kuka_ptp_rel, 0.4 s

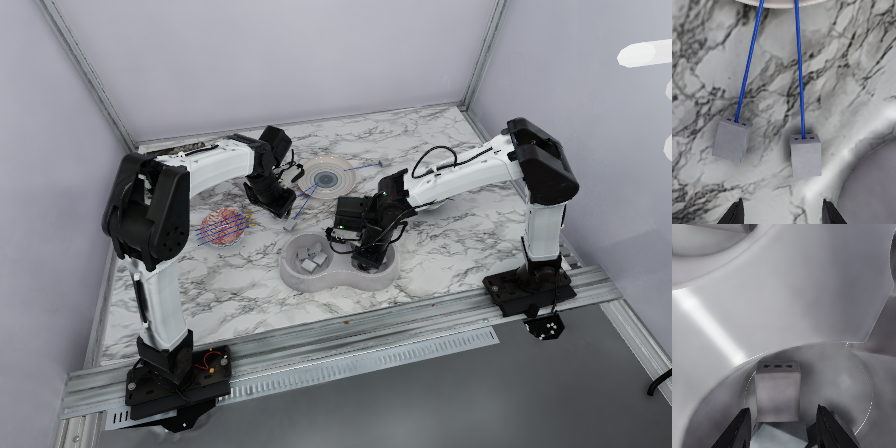R joints 70 112 77 -47 3 17, 145 -40 35, 10 10 -99, 79 -62 1, 37. L joints -39 112 83 -49 2 10, 322 133 73, 17 -17 -97, -76 -65 -2, 44. Camera -263 151 768, 58 -16 -80, -27 -96 0

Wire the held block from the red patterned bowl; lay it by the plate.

R: PTP_REL {A1 0.16, A2 -0.08, A3 0.04, A4 -0.02, A5 0.01, A6 0.12}
R: GRIP(37.3)
L: PTP_REL {A1 7.25, A2 -4.14, A3 -4.52, A4 1.27, A5 4.19, A6 14.87}
L: GRIP(11.1)
